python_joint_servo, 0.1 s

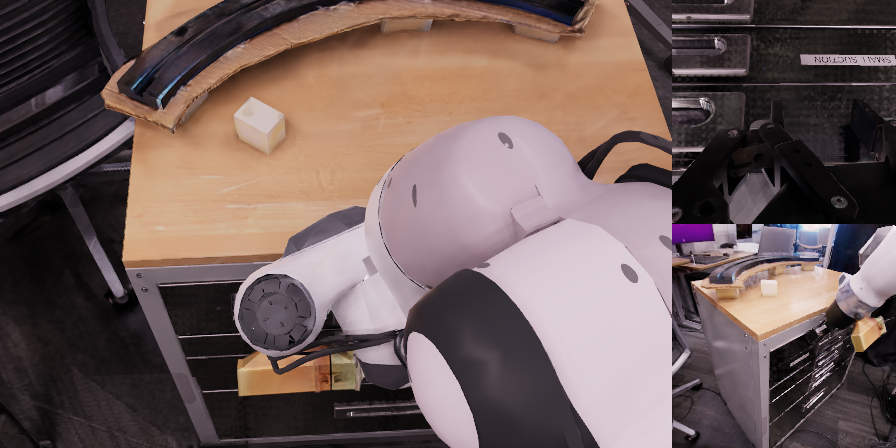R joints 14 29 4 -125 -97 166 116, 547 214 -91, 49 -5 -87, 9 100 -1, 49. Camera 47 231 871, 53 -8 -84, -15 -99 0
arm.servo_j([0.247, 0.508, 0.077, -2.186, -1.690, 2.901, 2.026])
arm.gripper.move(0.049)

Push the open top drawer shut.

arm.servo_j([0.229, 0.543, 0.069, -2.126, -1.648, 2.923, 1.957])
